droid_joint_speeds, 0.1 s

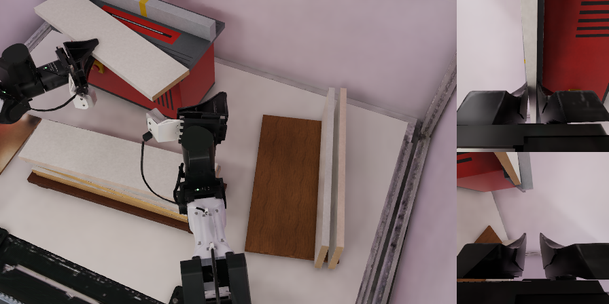R joints 25 58 27 31 6 -83, 347 -198 267, 94 34 1, 3 -11 99, 26. L joints -16 90 41 47 26 91, 438 140 238, 75 -66 -1, 0 1 -100, 15. Camera -309 -439 1073, 55 18 -82, 31 -95 0

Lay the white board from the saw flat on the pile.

[-0.49, -0.19, 0.12, -0.55, -0.34, 0.31, 0.70, 0.00, -0.07, 0.02, 0.00, 0.00, -0.01, 1.00]
